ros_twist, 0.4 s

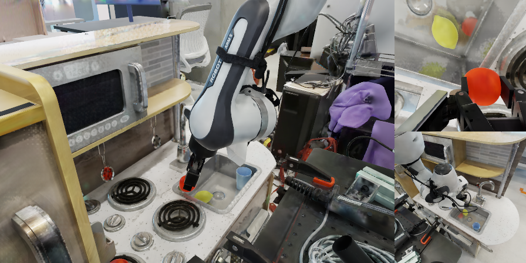R 594 -52 48, 26 11 -96, -43 90 -1, 42. Camera 223 405 524, 53 -70 -48, -80 -61 0

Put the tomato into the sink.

twist: {linear: {x: -0.009, y: -0.118, z: -0.005}, angular: {x: -0.06, y: 0.13, z: 0.15}}
gripper: {position: 0.001}
